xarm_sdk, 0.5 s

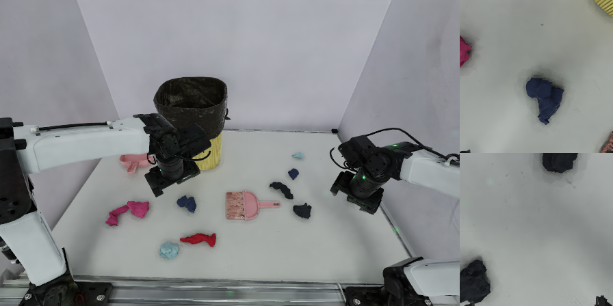R 240 -355 125, 31 -14 -94, -61 -79 -8, 73. L 266 167 159, 37 13 -92, 57 -82 11, 88. Camera -172 11 655, 76 -1 -65, 1 -100 2
right.set_servo_cartesian([239.8, -355.5, 124.7, -175.1, -19.1, -39.6])
right.set_gripper_position(650)
left.set_servo_cartesian([266.2, 167.4, 159.2, 173.1, -22.1, 37.5])
left.set_gripper_position(780)

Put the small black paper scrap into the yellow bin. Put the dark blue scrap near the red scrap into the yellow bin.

right.set_servo_cartesian([289.2, -392.9, 124.6, -179.1, -20.3, -57.1])
right.set_gripper_position(587)
left.set_servo_cartesian([262.3, 129.8, 133.3, 179.3, -19.3, 44.1])
left.set_gripper_position(763)
